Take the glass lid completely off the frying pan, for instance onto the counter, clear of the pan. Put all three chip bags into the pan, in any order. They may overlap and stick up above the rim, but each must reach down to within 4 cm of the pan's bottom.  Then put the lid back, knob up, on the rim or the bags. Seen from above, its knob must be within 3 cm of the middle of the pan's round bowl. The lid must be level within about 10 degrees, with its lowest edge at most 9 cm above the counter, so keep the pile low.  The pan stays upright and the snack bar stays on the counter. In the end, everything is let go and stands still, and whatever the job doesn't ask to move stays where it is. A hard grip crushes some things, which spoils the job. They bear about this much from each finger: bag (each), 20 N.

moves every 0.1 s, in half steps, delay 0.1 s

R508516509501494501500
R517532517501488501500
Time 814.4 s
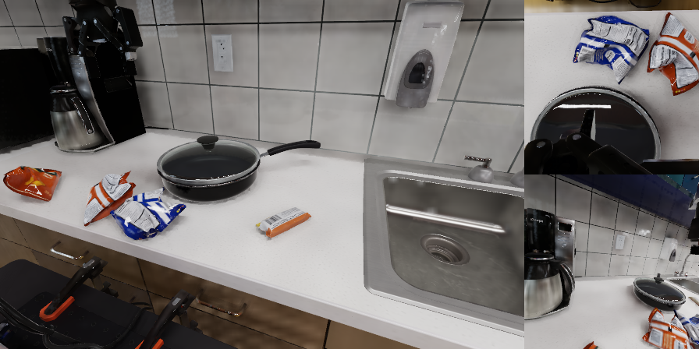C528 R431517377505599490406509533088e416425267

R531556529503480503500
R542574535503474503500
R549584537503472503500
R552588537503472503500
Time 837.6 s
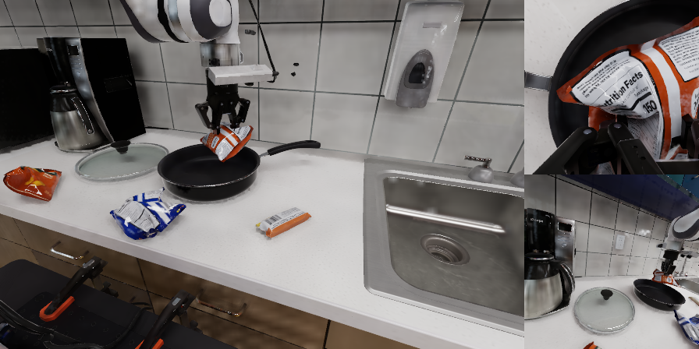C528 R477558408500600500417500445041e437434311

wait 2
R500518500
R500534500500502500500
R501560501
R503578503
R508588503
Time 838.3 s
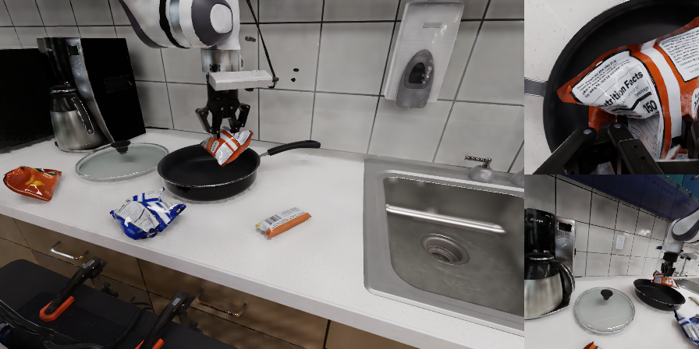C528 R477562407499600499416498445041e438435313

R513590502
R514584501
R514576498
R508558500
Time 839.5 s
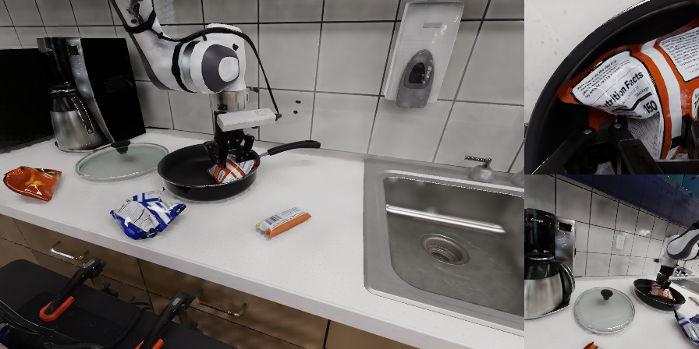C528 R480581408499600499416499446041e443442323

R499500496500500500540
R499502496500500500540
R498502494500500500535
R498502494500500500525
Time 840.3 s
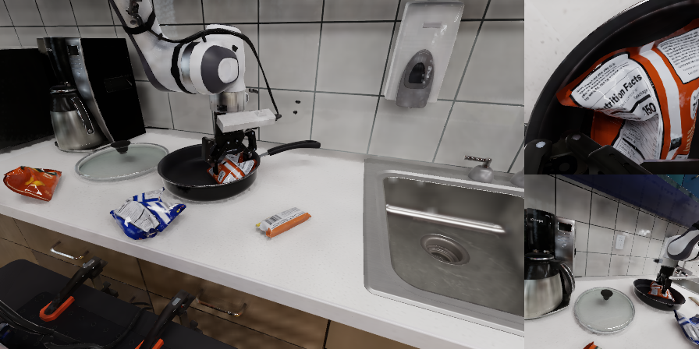C528 R480581408500600500416500446088e443442322

R499370496
R490358485
R482360476
R463400455496494501500
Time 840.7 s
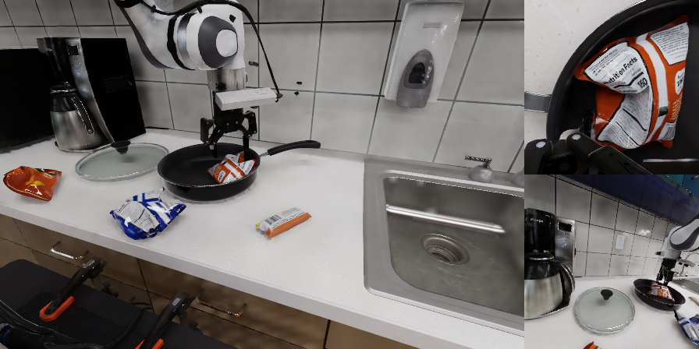C528 R480567409500600501416501446088e440437316

R447442435496490501500
R434478417496488501500
R429496408496486501500
R429498411499486499500
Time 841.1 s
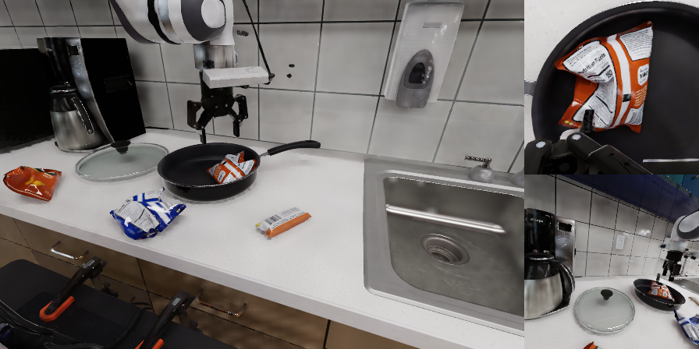C528 R473558402499600500419499442088e435431307

R429496414501486499500
R428492416501486499500
R430490418503488497500
R428490419503488497500
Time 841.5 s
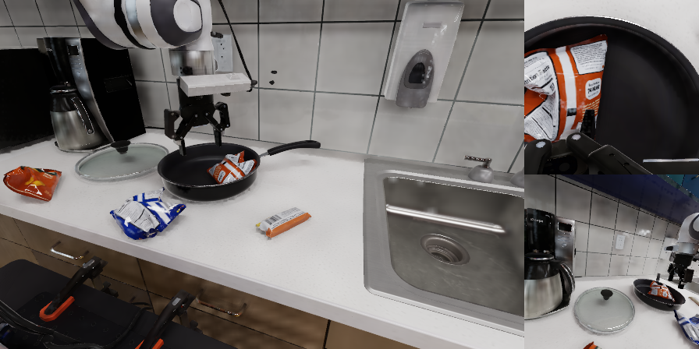C528 R463560390499600498423498436088e431428298

R428490419504488499500
R428490422504486499500
R428490422504486499500
R428488422504486499500
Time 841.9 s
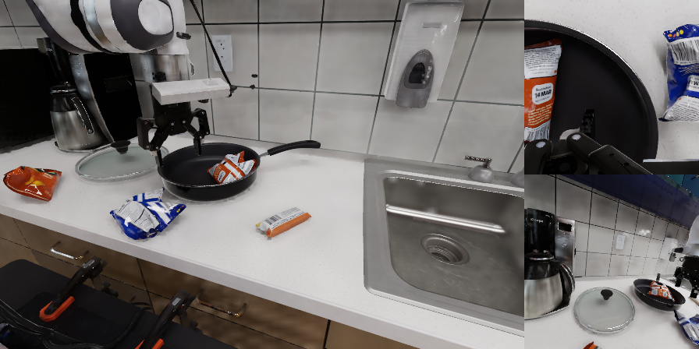C528 R453562379499600498427498431088e426426289

R429488424504486499500
R437498433504488499500
R447506443504490499500
R456510456504490499500
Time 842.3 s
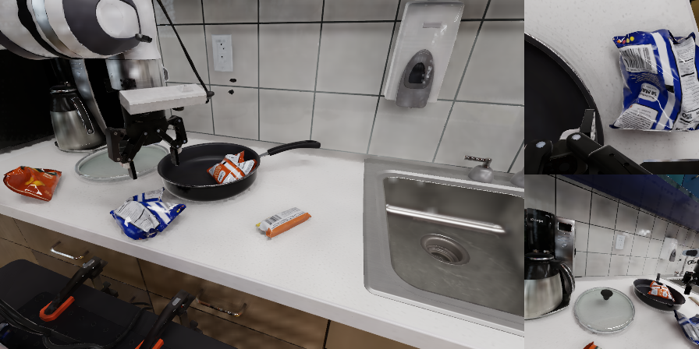C528 R444563368500600497432498426088e422425280

R469504474504494499500
R479506489506496500500
R486508496
R487510501
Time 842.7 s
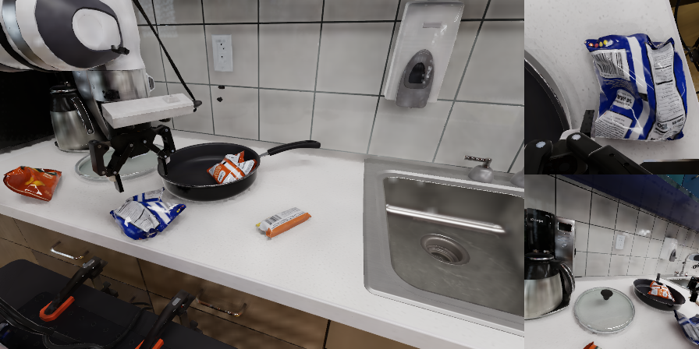C528 R440566363500600498435499424088e420425277

R489512502
R488512505
R488514508
R488516508
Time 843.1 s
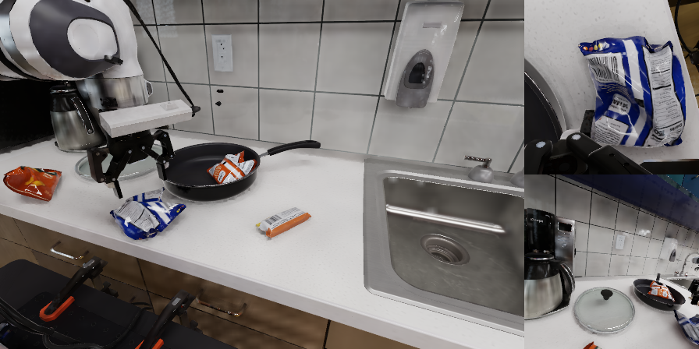C528 R440569362500600499435500424088e420425277

R487516509
R487510509
R488504511
R489500512
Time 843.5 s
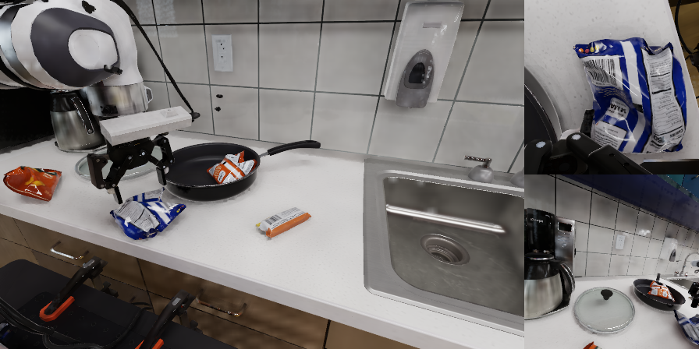C528 R439571361500600499435500424088e421425279

R491496514
R491496514
R492496512
R495496510
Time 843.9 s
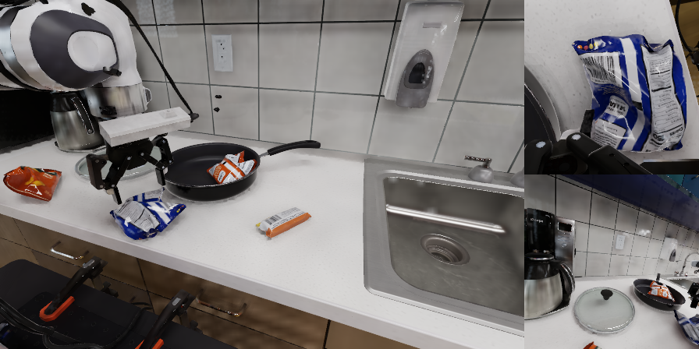C528 R439572361500600500435500424088e421425280

R500496508
R501496507
R501498504
hold
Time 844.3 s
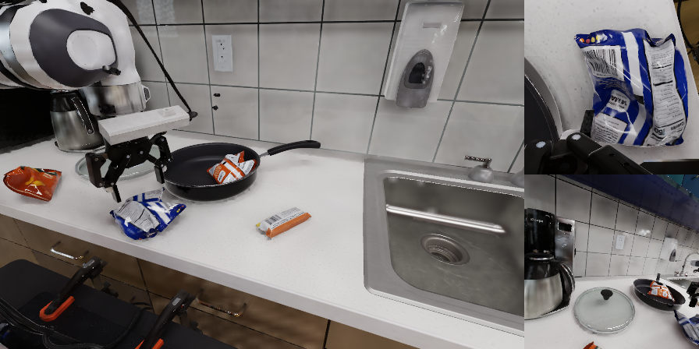C528 R438571363500600501436500424088e421425280

hold
hold
hold
hold
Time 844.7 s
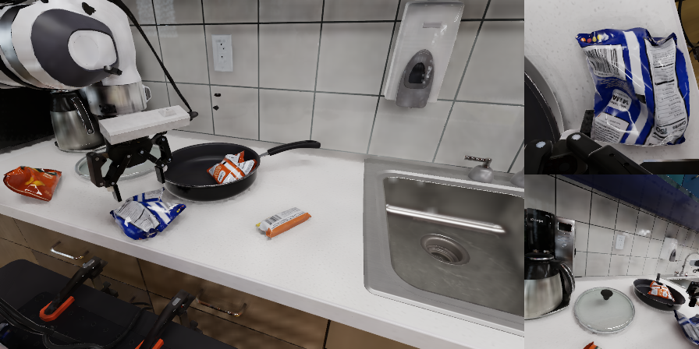C528 R438571363500600501435500424088e421425280

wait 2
R499516499
R499534499
R499554499
R500570503
R501566501
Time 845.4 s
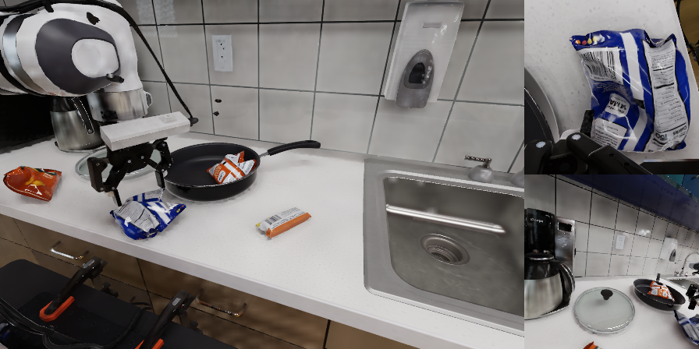C528 R438575362499600499435499424088e422425284

R501556501
R503536503
R505518506
R505506509
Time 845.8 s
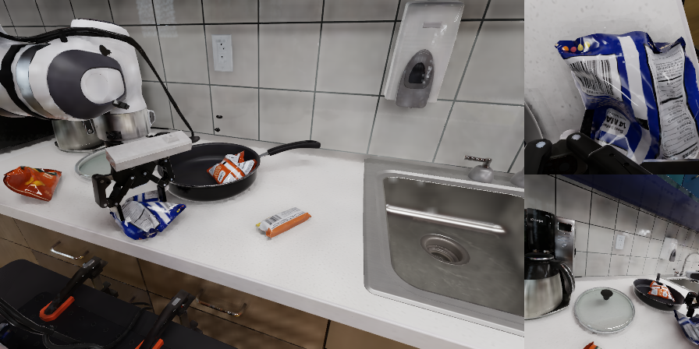C528 R437583362498600498434498425088e425426293

R507500507
R505498506503498497460
R505500503503498497460
R504500502503498497460
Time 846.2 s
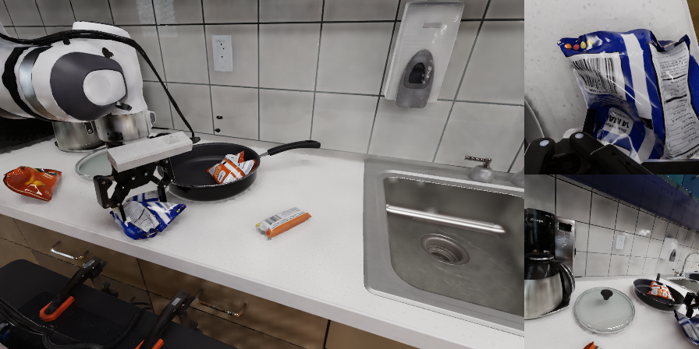C528 R437583362499600499434498425080e425427294

R506500500501498499469
R503502497501500499479
R504502496500500500489
R503484495
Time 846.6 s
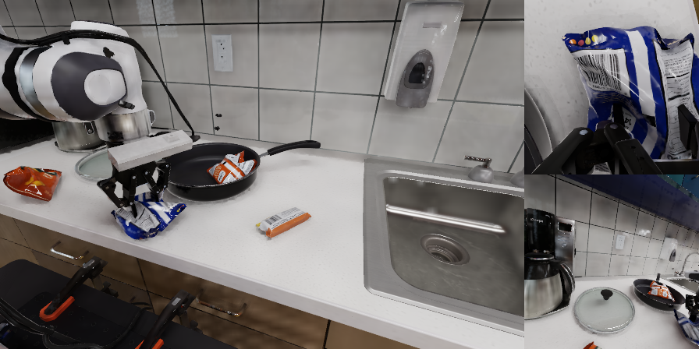C528 R438583363500600500435500424044e425426294

R502464493
R500422494
R499382493
R503356503
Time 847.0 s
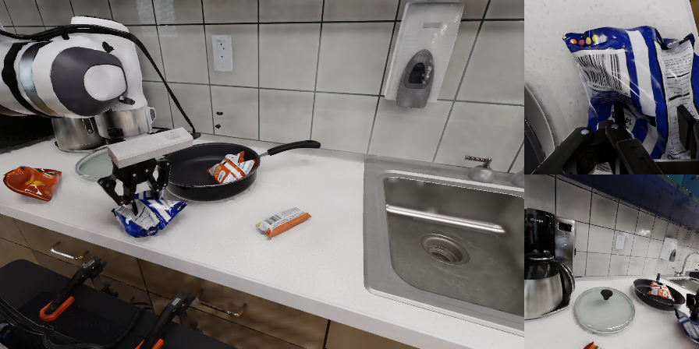C528 R438580363500600499435499424044e424426290

R504348510
R512378529503506500500
R519414545501512501500
R529452563500518503500
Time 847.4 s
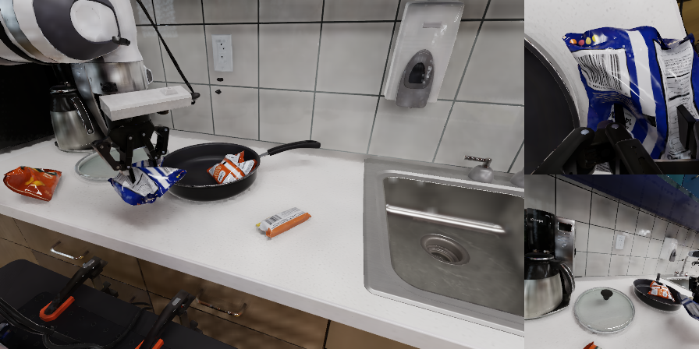C528 R440562367501600501434501425044e420425275

R535478576497520503500
R535492579496518504500
R536502586493518504500
R537504590493520504500
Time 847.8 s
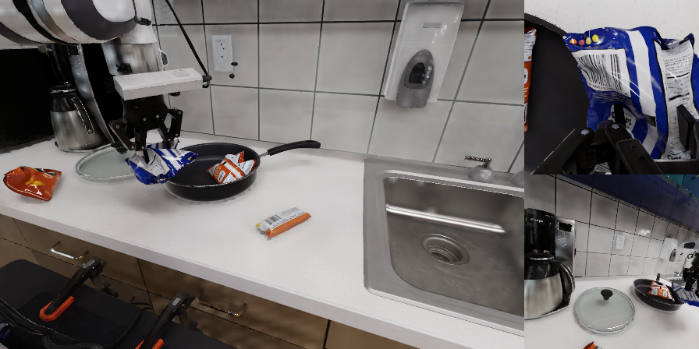C528 R446557376502600503427503432044e421425279

R535504587493518504500
R532502581493516504500
R527502572493514504500
R522500564494512502500
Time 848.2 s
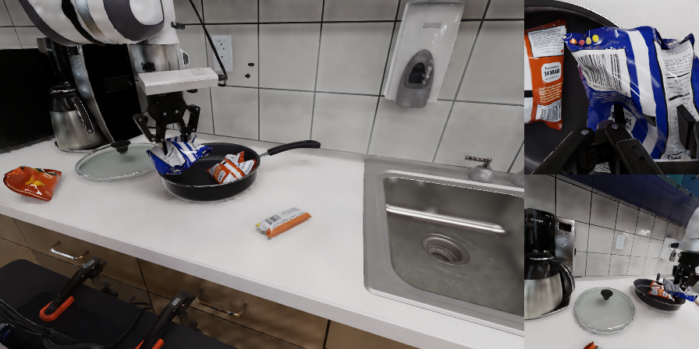C528 R452557388501600502421502439044e426426290

R513500545494508502500
R508498536494508502500
R505498530494506502500
R505496527494506502500
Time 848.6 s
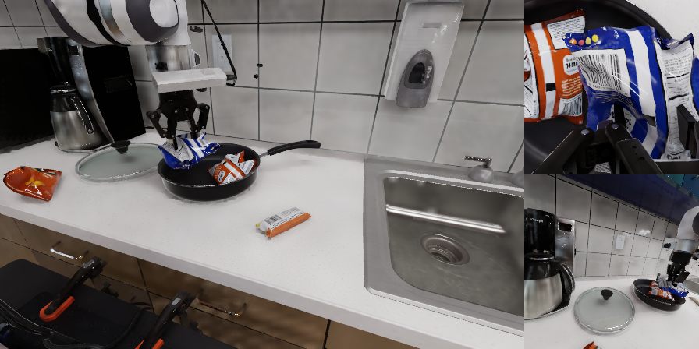C528 R455558394501600502418502443044e428427297

R506496524496504504500
R504496523496504504500
R503496521496504504500
R503496521494504502500
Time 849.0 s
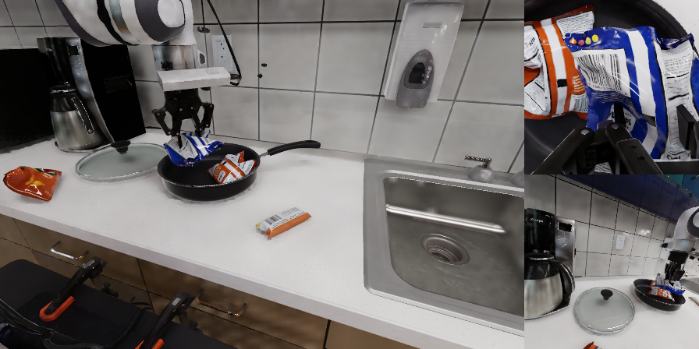C528 R457558398501600502416502445044e430428300

R499496520494504502500
R498496515
R495498510
R494498505
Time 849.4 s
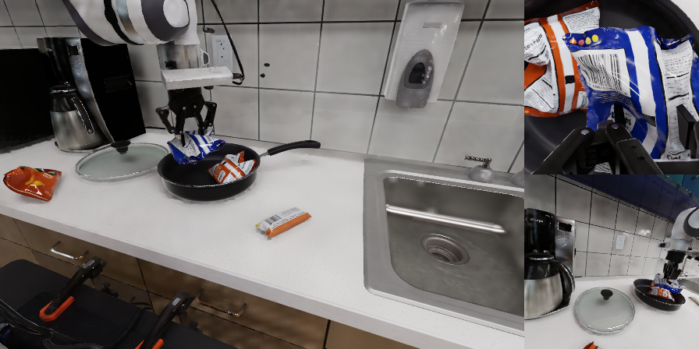C528 R458558400501600501415501447044e430429302

R494496502
R493496501
R493494501
R494496502
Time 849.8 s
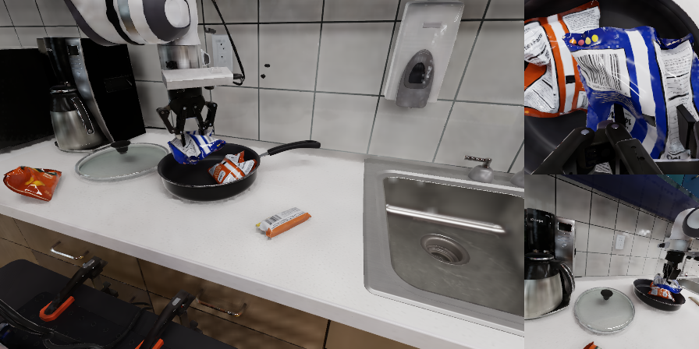C528 R458558400501600500415501447044e431429302

R494498502
R494500502
R493502501
R493500501
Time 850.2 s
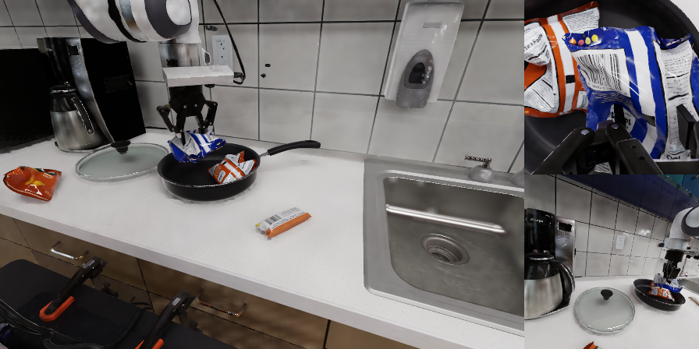C528 R458557400500600499415500447044e431429303

R494500500
hold
hold
hold
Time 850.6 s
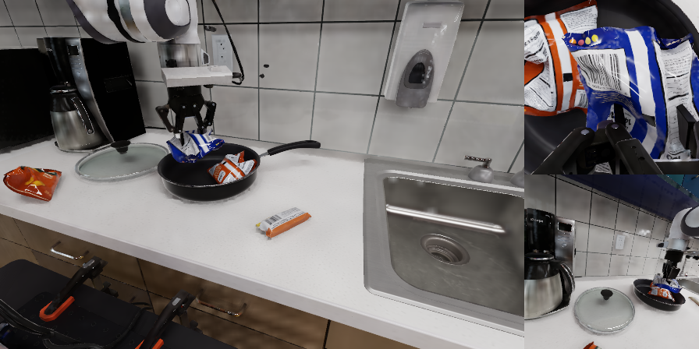C528 R457558400500600499415499447044e431429303

hold
R500516500
R499534501
R499560501
R498580504
R497592500
R495594494
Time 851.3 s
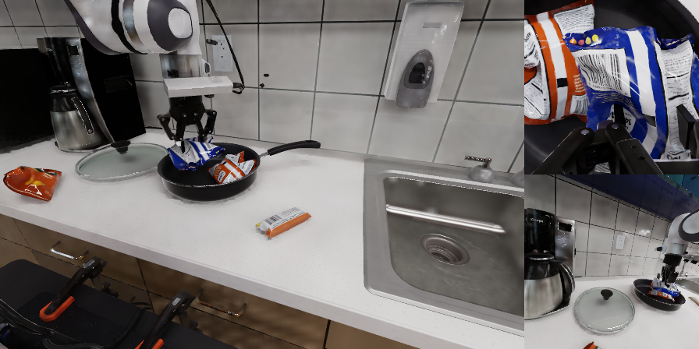C528 R456564400499600498415498447044e432431307

R495588491
R495580488
R499562490504498496500
R502546493504498496500
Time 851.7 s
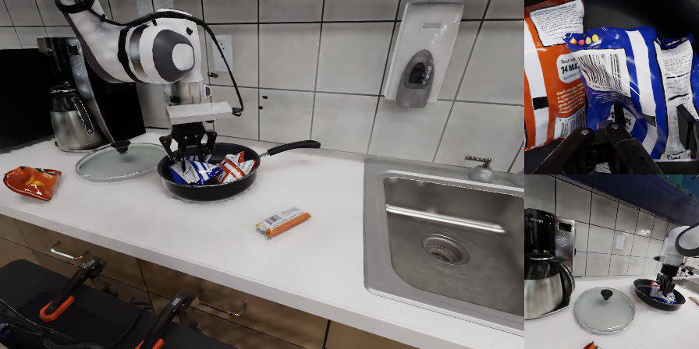C528 R455577400498600498415497448044e435435314

R503526495504498496500
R504514496
R505508493
R505506493
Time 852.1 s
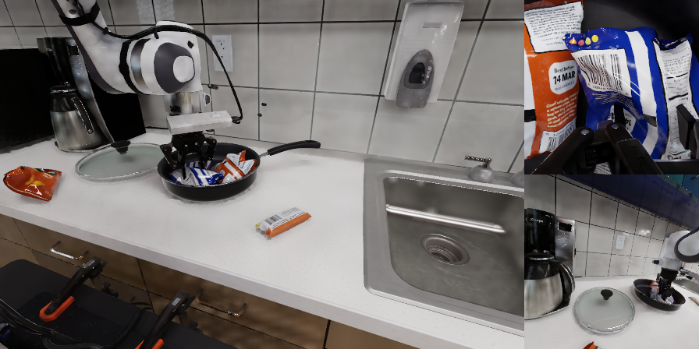C528 R455581400499600498415498447044e436436316

R505506493
R505506493
R505506493503498497535
R502504493501498499535
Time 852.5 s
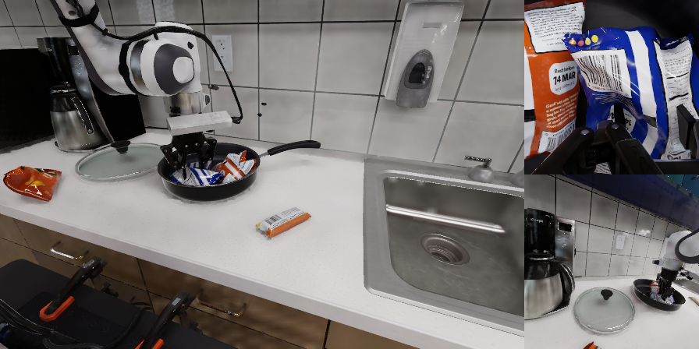C528 R455581400500600499415499447045e436436316

R502502493500500500532
R500498500500500500522
R500496503500500500513
R498496504
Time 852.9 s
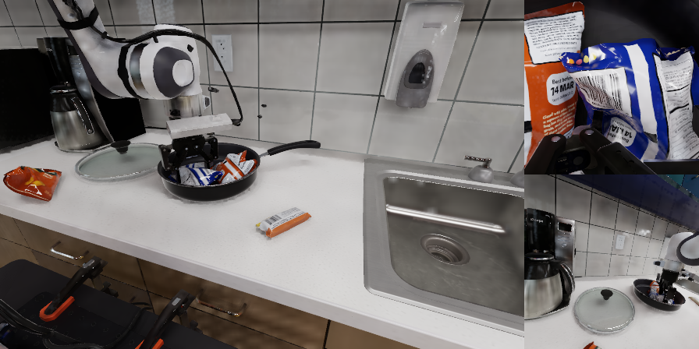C528 R455582398500600499415500447076e436436316

R500478503
R500462503
R500424503
R499392499
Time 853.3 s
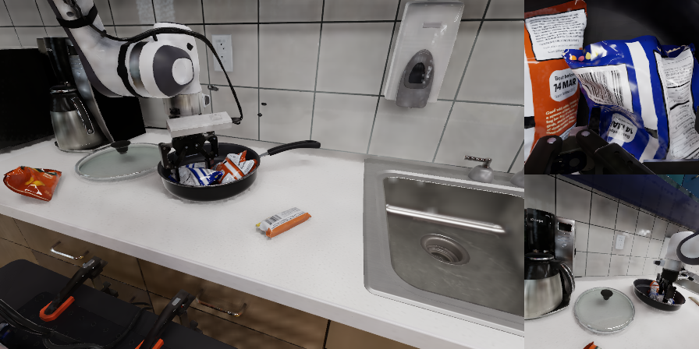C528 R456581399500600500415500447078e435435315

R497364497499500501510
R495348494499500501510
R492344494498500504508
R488346492
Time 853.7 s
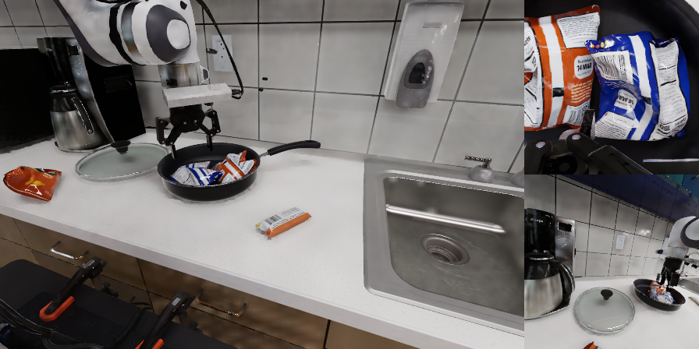C528 R457564400502600500415502447088e432430305

R486390494498498507500
R485436495498498507500
R485474495498496507500
R485496498495496507500
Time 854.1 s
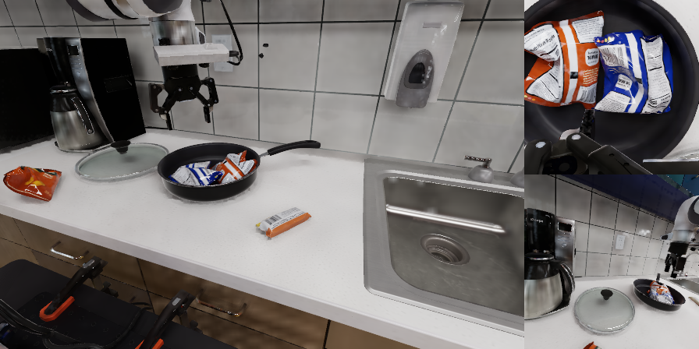C528 R457547399503600501415503448088e428427296

R485500498495496507500
R486500499497496508500
R490498501498498507500
R497498503
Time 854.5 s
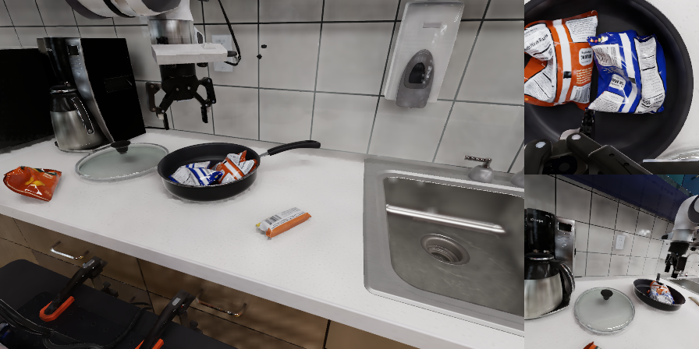C528 R455548398501600500415501447088e428427295

R503496503
R504498504
R504500504
R503502503
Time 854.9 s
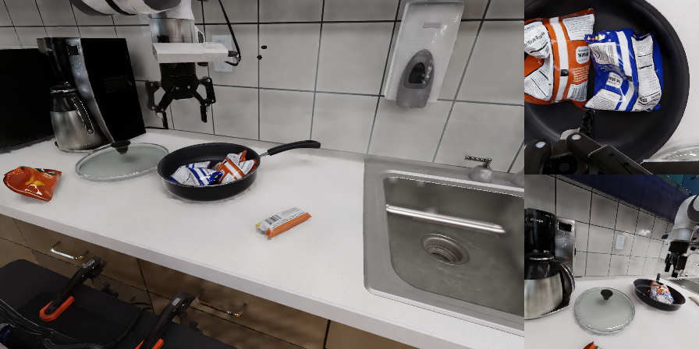C528 R455547399500600500415499447088e428427295

hold
hold
hold
hold
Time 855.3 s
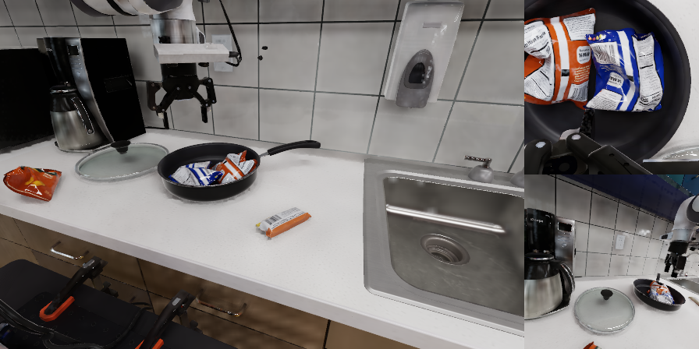C528 R456547399499600499415499447088e428427296

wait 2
R491500502e497500500
R468506509500500497500e496500504
R432512520500500494500e491502511
R392522529502502493500e486504518
R352530538503504492500e482506524
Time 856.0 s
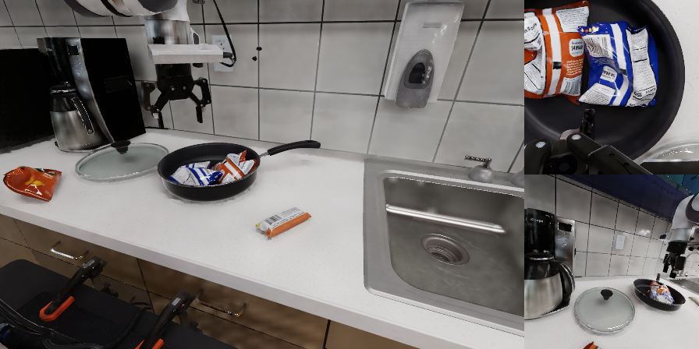C528 R450548400499600499416499446088e427427297

R319536538505506490500e480508529
R291538530508506491500e478508530
R271536519509506492500e480508529
R262530503513506497500e480508526
